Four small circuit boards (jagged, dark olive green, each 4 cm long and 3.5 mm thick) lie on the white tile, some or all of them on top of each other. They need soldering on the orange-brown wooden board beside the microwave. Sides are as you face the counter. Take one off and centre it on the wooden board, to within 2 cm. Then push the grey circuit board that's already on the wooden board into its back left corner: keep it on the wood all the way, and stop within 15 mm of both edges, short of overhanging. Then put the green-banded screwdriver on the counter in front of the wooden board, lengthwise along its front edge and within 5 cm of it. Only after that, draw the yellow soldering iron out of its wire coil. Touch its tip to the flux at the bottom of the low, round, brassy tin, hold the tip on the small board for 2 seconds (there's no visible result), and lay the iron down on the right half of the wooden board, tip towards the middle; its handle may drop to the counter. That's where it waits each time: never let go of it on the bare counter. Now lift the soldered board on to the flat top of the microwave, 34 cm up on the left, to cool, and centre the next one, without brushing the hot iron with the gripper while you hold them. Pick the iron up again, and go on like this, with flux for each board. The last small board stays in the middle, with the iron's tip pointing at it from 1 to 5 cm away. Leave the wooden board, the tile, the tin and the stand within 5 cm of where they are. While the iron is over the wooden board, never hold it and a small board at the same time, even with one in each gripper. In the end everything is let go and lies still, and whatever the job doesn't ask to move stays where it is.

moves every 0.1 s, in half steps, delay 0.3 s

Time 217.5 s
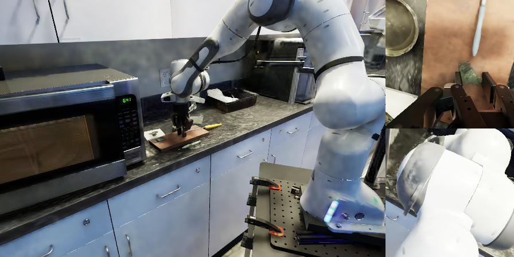C525 R484621492500600500573500431031e562489429

R482308457499534506490
R477302441496544509490
R476308435496550509490
R474314429496554509490
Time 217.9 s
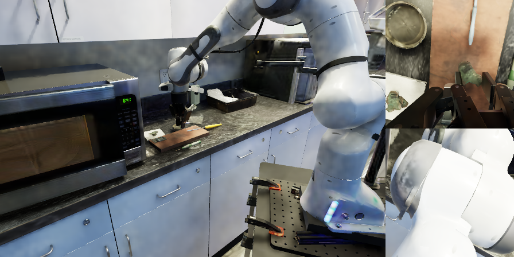C525 R483606492500600500568500427031e564484425

R471320428496554509490
R468322428495556510490
R468322430495556510490
R460324429495556510490
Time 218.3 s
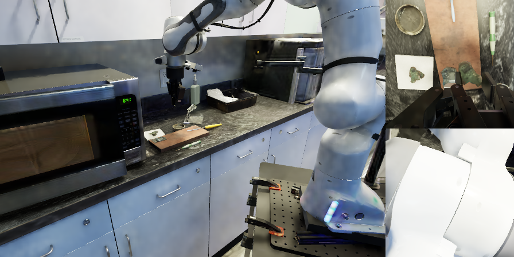C525 R479578485497600501549502413031e570474414

R451326427494556513490
R433338420494554513490
R417350413494554513490
R391382403493550511490
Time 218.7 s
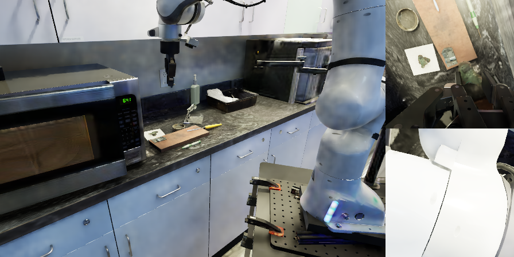C525 R474552476494600502523503403031e574469405

R369408398492546510490
R355452405493536507490
R346486417494530506490
R356516437495522503490
